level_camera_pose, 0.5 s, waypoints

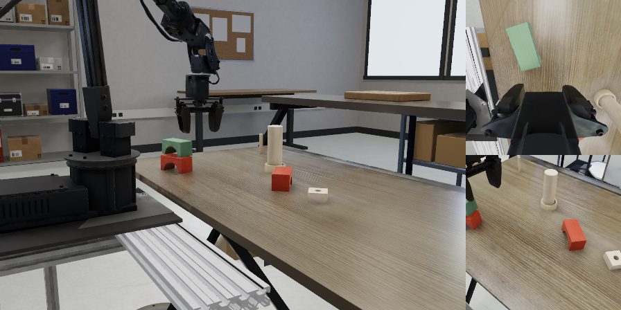R -63 94 795, -2 100 -1, 86 2 51, 50. Camera 186, 0 19 98, 100 0 0
R484524449498600499586502551050

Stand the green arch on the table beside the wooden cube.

R476523455500600501575500566051
